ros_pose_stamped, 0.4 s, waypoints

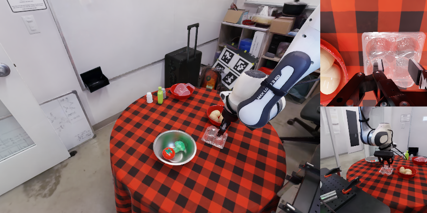R 531 -94 75, 18 4 -98, -24 97 0, 44. Camera 305 489 699, 58 -52 -63, -68 -73 -4
pose: {position: {x: 0.5305, y: -0.0943, z: 0.0746}, orientation: {x: -0.121, y: 0.988, z: 0.010, w: 0.091}}
gripper: {position: 0.0438}

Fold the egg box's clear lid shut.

pose: {position: {x: 0.5245, y: -0.0947, z: 0.1466}, orientation: {x: -0.122, y: 0.989, z: 0.012, w: 0.088}}
gripper: {position: 0.0859}
